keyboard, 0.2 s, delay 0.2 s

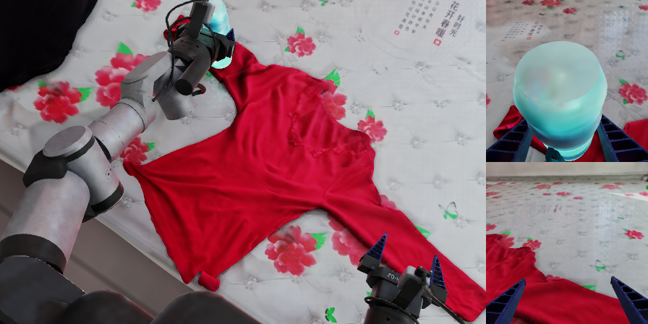R 334 1018 143, 40 27 88, 91 1 -42, 103. L -60 1032 660, 32 48 82, 93 1 -37, 69. Camera 1185, 0 95 30, 100 0 0

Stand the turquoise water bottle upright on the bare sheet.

L> x48
